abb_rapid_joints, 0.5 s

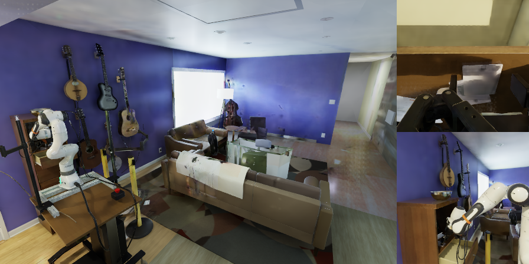R joints -3 -2 3 -138 6 164 -7, 600 2 251, 47 3 -88, -7 100 0, 67. Camera -2014 610 1016, 56 -78 -28, -81 -58 0
MoveAbsJ [-2.9,-2.3,3.1,-138.2,5.5,164.0,-7.2], vmax, fine, tool0;
g_MoveTo 67.1;

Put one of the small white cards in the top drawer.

MoveAbsJ [-2.2,-1.6,2.4,-137.8,5.0,164.2,-6.4], vmax, fine, tool0;
g_MoveTo 67.0;
